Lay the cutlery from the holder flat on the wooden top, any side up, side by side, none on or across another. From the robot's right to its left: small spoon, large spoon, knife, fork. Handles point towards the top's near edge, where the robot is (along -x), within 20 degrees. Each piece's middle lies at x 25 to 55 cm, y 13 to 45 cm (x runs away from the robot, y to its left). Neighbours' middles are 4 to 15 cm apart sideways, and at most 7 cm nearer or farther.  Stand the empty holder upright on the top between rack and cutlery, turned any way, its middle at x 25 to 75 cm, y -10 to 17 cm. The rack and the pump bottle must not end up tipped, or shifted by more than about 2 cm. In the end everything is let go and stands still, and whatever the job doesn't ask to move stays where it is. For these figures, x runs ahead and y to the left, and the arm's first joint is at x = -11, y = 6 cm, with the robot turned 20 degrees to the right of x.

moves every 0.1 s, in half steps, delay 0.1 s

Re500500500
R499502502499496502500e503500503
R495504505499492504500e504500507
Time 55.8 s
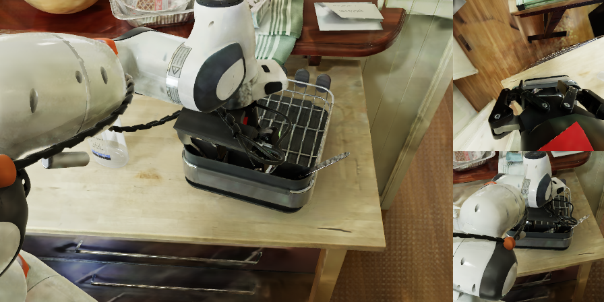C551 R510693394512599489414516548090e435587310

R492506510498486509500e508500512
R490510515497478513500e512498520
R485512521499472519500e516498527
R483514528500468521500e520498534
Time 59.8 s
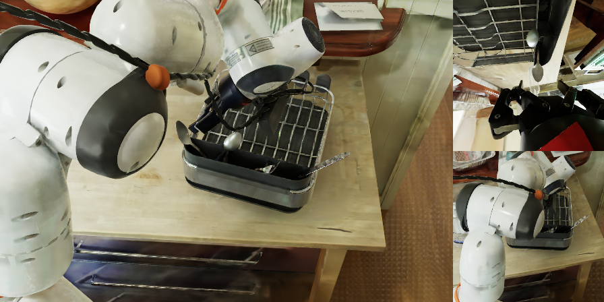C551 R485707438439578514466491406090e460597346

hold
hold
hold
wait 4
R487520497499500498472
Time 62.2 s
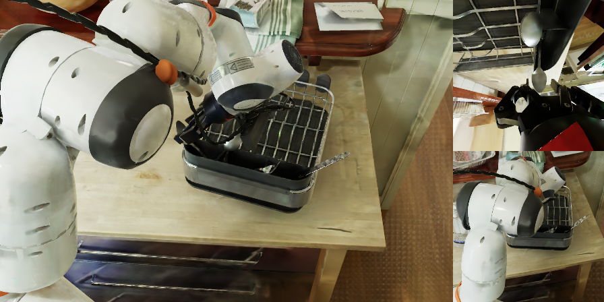C551 R475719439437577514466489406062e461599349

R499516502
R501516502
R498514501
R498508501
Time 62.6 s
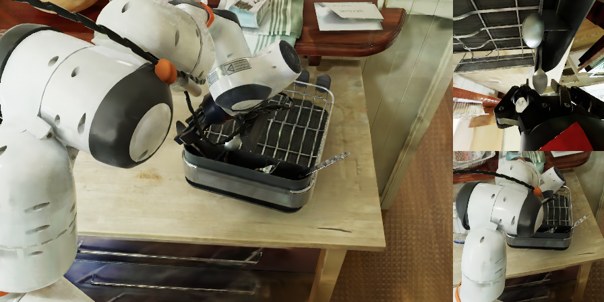C551 R475720439438578514466490406062e460599350

R500504500
hold
hold
hold
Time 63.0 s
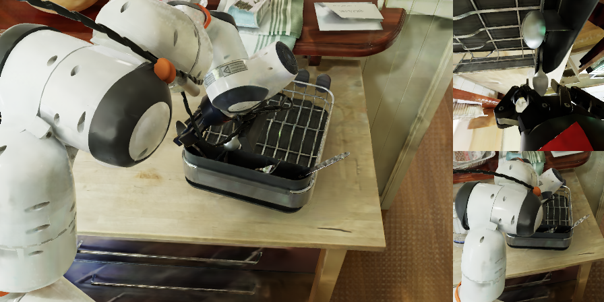C551 R475722439439578514466491406062e460599350

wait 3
R499498498500500500460
R499498498500500500460
R498498499501500502460
R498498499501500502460
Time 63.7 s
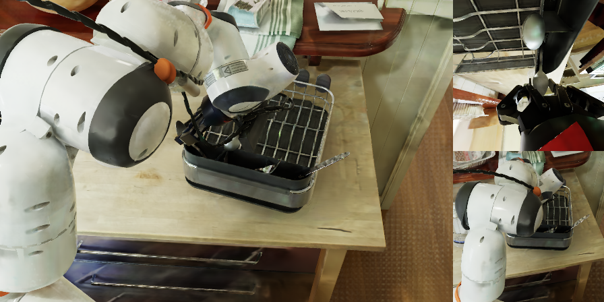C551 R475722439439578514466491406044e460599350

R498498499500500500461
R498498499498500501461
R498498499498500501461
hold
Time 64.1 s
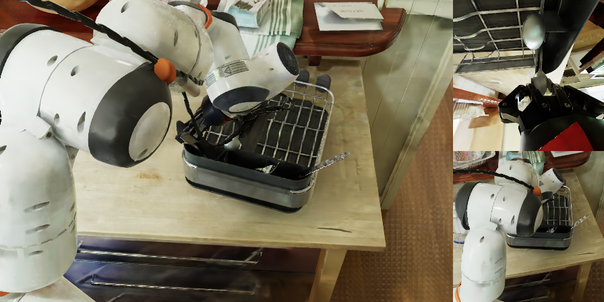C551 R475721439439578515466491406040e460599350

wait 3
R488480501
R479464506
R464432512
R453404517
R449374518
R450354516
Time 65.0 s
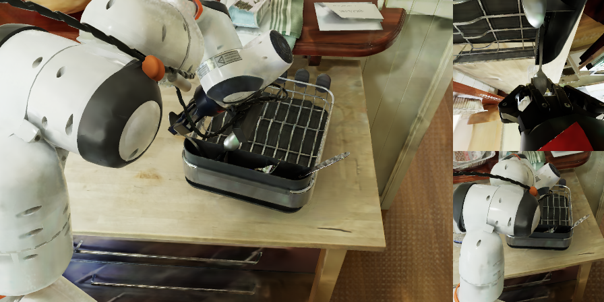C551 R471714441439578514467491406040e457597347

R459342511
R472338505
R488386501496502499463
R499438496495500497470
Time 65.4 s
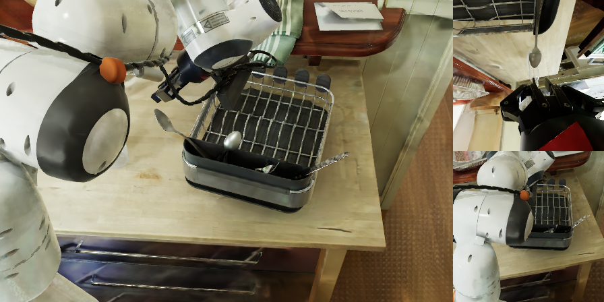C551 R464691444438577516466493406028e450592339

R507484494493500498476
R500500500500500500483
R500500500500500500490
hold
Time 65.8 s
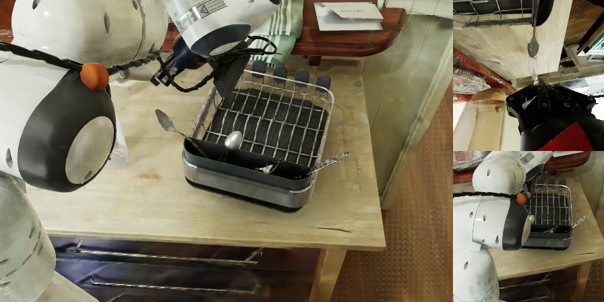C551 R463684444438577517466494406000e448591335

hold
hold
R513526503494496493540
R528554503486492485540
R538576504480490481540
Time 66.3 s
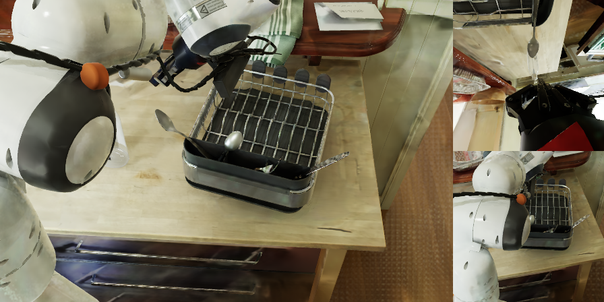C551 R463685444439577516467493406008e448591336

R544584511477490477540
R545578521480494479539
R535558523485496483530
R532548525488498485521
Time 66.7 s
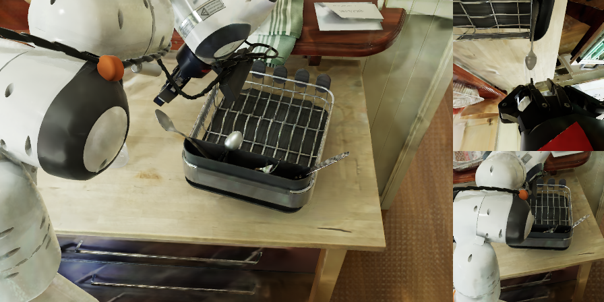C551 R466695442444583506471488405045e450593340

R531540523488498487511
R531536521488498487500
R529534521491498488500
R526534520491498488500
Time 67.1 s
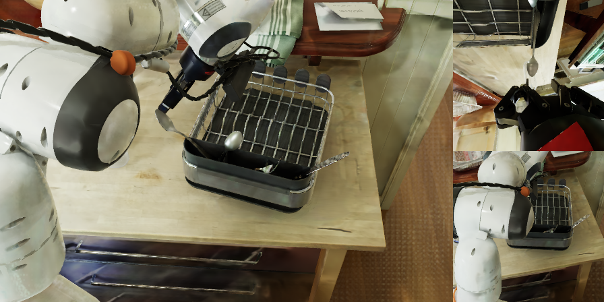C551 R469699442448585501472485405061e453594344

R526532520491498488500
R526532520491498488500
R524532520491498488500
R522526519493500489500
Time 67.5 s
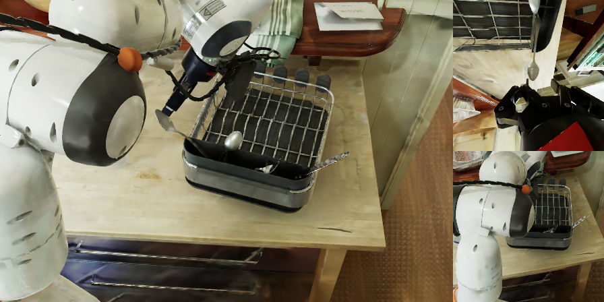C551 R470702443450586498474482405061e454595346

R519522518495500491500
R517516518496502493500
R517514518496502493500
R517512516496502493500
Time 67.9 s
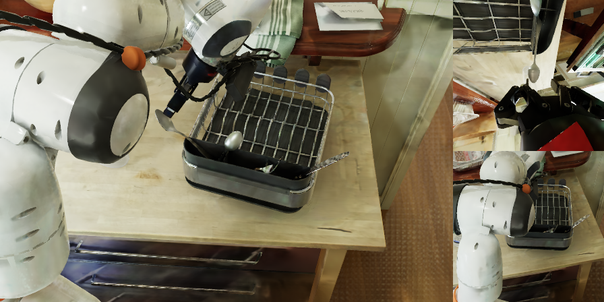C551 R471703443450587497474482405061e454596347

R517512516496502493500
R512512515498500494500
R508510512
R504506507
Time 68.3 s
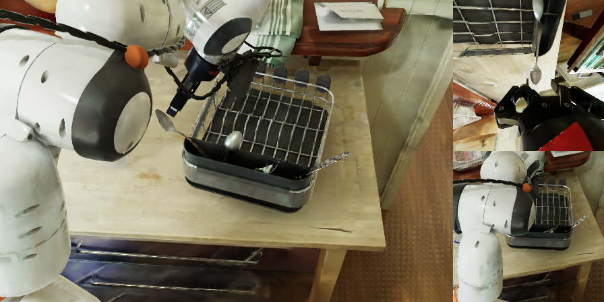C551 R472704444453588496473481406061e455597349

hold
hold
R499496498
R499496496
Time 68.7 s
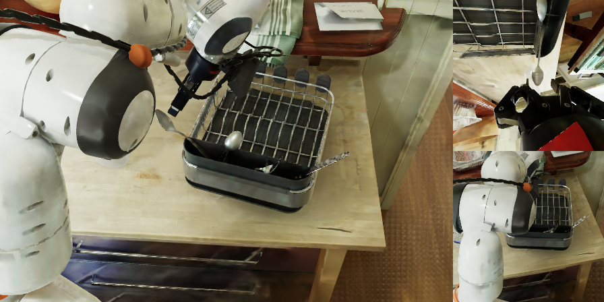C551 R473705445453588496473481406061e455598350

R499498496
R499498496
R499498496
R499498496
R499498496
R499498496
R486518495496502499500
R478534496493502498500
R478538496493500498500
R477546498
R480546501
R482546501498502499500
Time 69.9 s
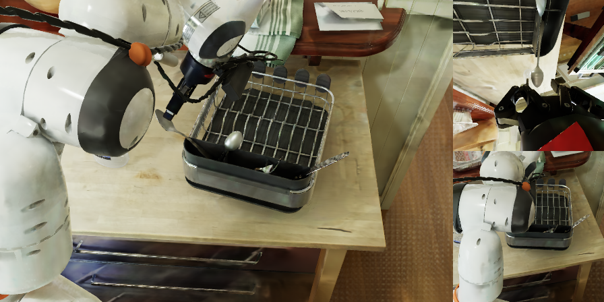C551 R470709445454588494473479406061e455598351

R485540500
R488532501
R490526501
R490524501
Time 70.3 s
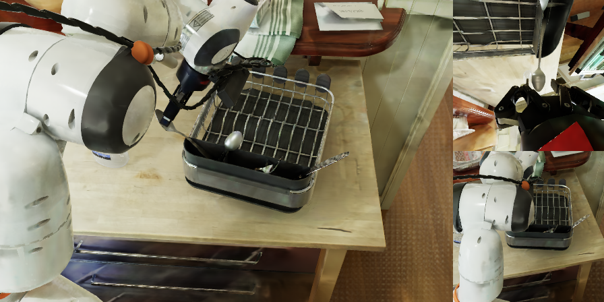C551 R468713444454589493473479406061e455598352

R488526501
R488528501
R488528501
R490522503
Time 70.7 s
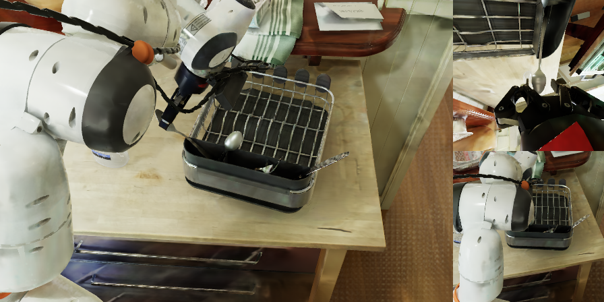C551 R467716444455589493473479406061e455599352

R493516504
R493512504
R495510504
R495510504
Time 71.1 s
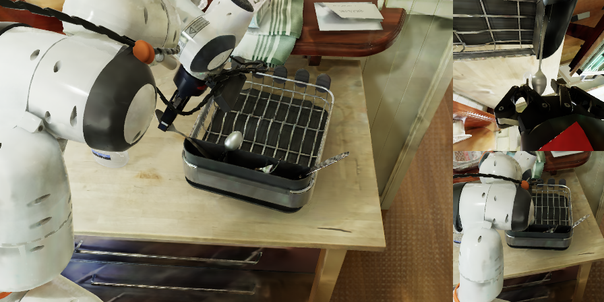C551 R466717444455589493473478406061e455599353

R495510504
R495506504
R497504503
R497500503
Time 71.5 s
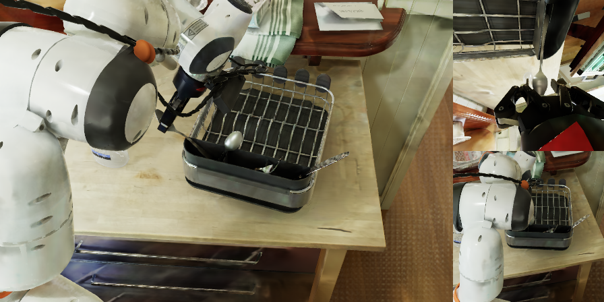C551 R466718444455589493472478406061e455599353

hold
hold
hold
hold
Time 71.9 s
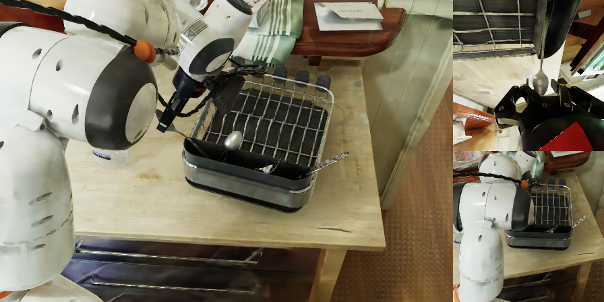C551 R465718445454589493472478407061e455599353

hold
R502498499498500501460
R502498499498500501460
R502498499498498501460
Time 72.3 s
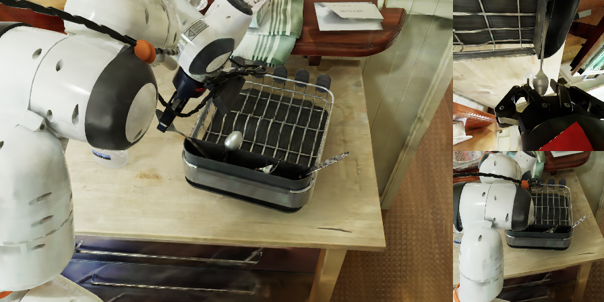C551 R466718445454589493472478407053e455599353

R500498500498498501460
R500498500498498501461
R500498500498498501461
R500498500498498501461
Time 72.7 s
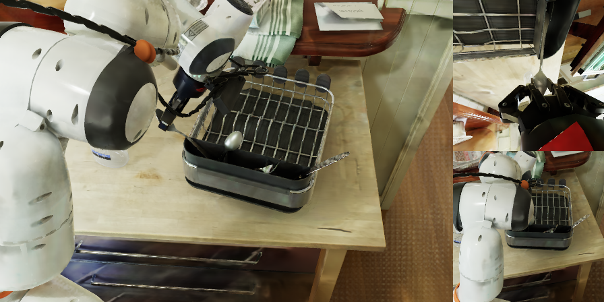C551 R466718445454589493472478407040e455599353

hold
hold
hold
hold
R492490502
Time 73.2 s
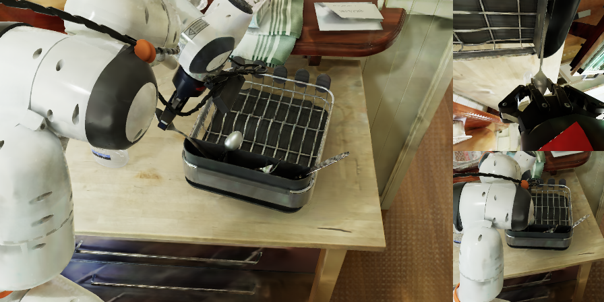C551 R465718445454588493472478407040e455599354

R483478505
R466460511
R453444517
R439420521
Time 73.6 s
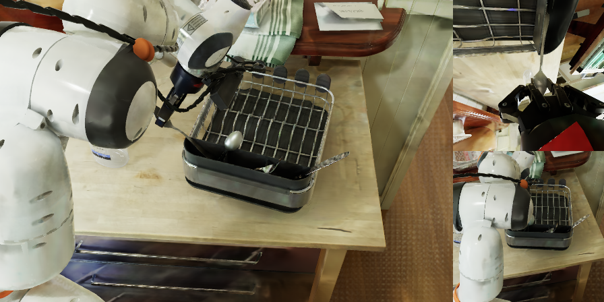C551 R462715447453588492473477407040e454599353

R430402523
R434384518
R444374513
R466406505
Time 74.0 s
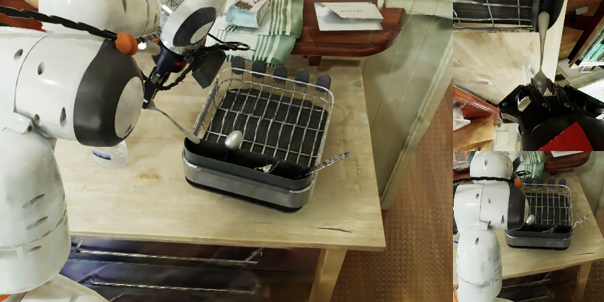C551 R454704450453588491473476407040e451597352

R483442498
R494476493
R498496492
R498502492
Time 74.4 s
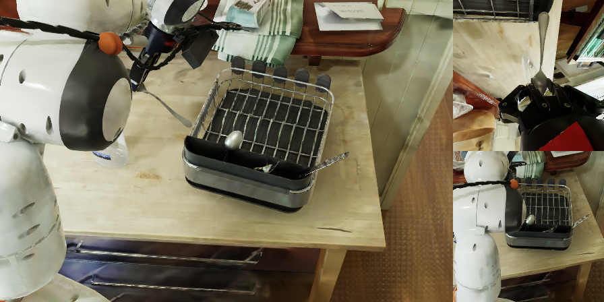C551 R451694452454588492473477406040e449595348

R498502492
R498500494
R498500494
R499498496
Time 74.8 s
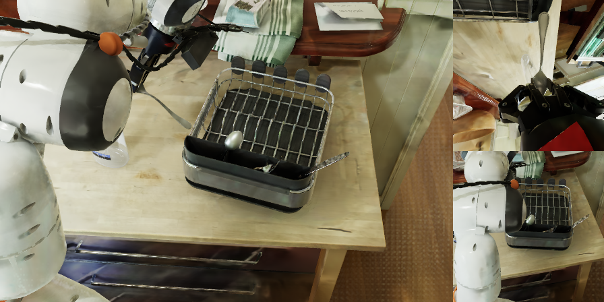C551 R451694451454588492473477407040e449595348

hold
hold
hold
hold
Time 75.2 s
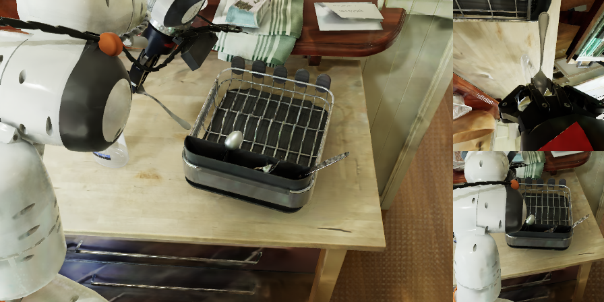C551 R450694451454588492473477407040e449595348

hold
hold
R503504503
R503504503
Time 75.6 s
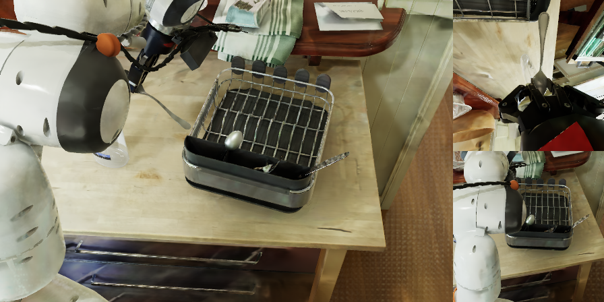C551 R450693450454588492473477407040e448595347

R503502503
R503502503
hold
hold
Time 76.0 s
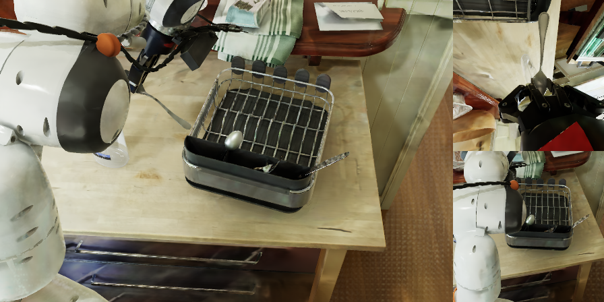C551 R451694450454588492472477407040e448595347

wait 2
R487506475496514495490
R472510450494526487490
R471508446494526487490
R460504428492530486490
R454502417491534484490
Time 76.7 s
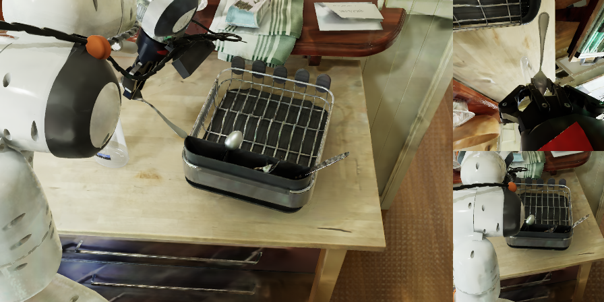C551 R449696447457590494462476411040e446593342

R463500427494530485490
R459504420493532483490
R456506417493536481490
R464506429494530485490
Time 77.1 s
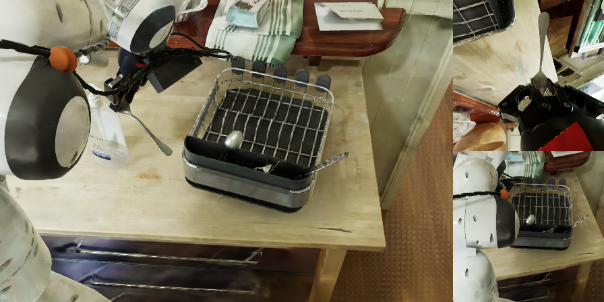C551 R443697437463593496447475419040e440589332

R456514429493534483490
R450518431491538482490
R457518443494532485490
R447526452493532483490
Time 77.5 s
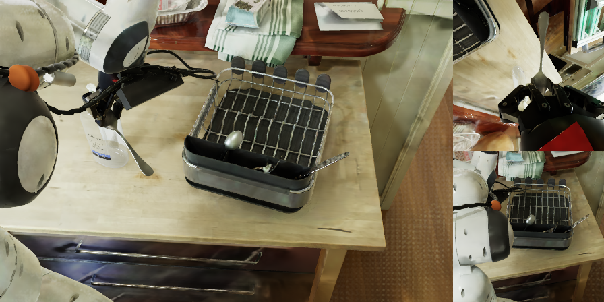C551 R436700427471596498430477432040e434588322

R439534461493536481490
R450530470494530485490
R442538485492532486490
R439542498491536484490
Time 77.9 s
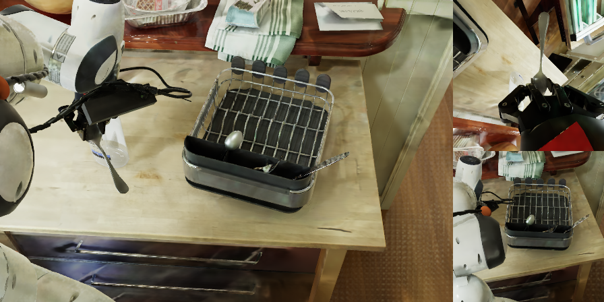C551 R428704423477597498420480443040e430587318

R451536503492532488490
R446544515492534486490
R442552524490536486490
R453546525491530490490
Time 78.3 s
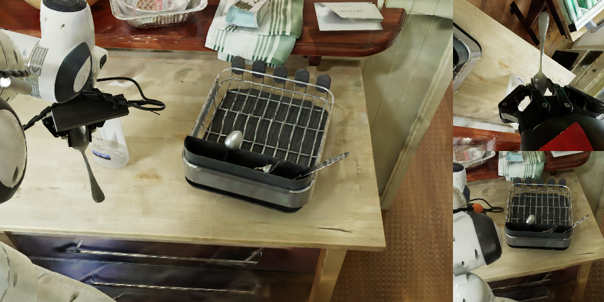C551 R421709423485599498410486458040e429588319

R443552532489532491490
R438554540489536489490
R448544539489532491490
R439550542489534491490
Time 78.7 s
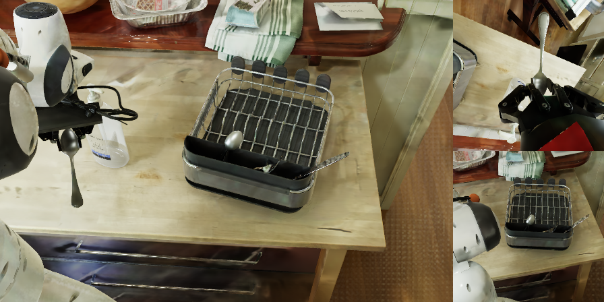C551 R414716425493600496404493474040e430588327

R435554543487538491490
R446546538490532492490
R436552540490526494490
R433558541491522496490
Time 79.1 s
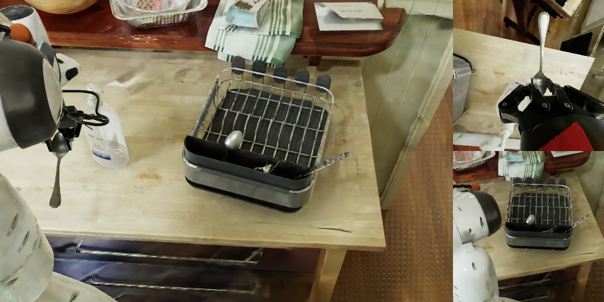C551 R406723429499600494401498490040e432591338

R433556541491520496490
R427562543492514500490
R425568543494508502490
R425572545494504502490
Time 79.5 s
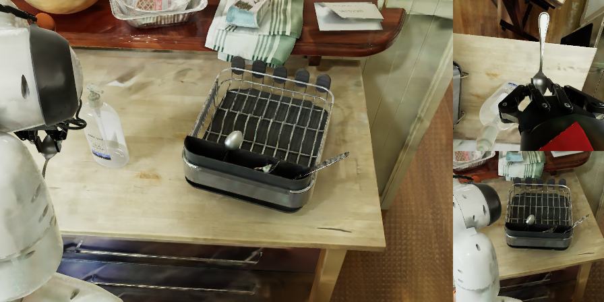C551 R396730434501600492400500498040e435595350

R446558538494504502490
R446560538494502502490
R445562540
R436568545
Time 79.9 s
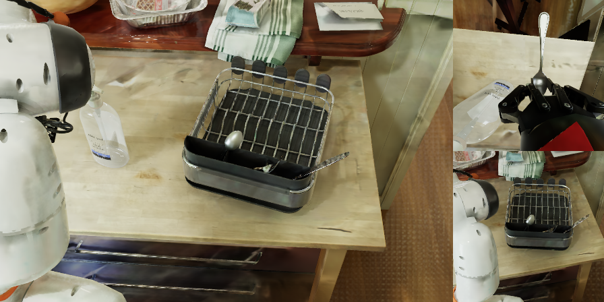C551 R387737438499600491400499499040e435601360

R449556535
R453568532
R462574529
R467578530
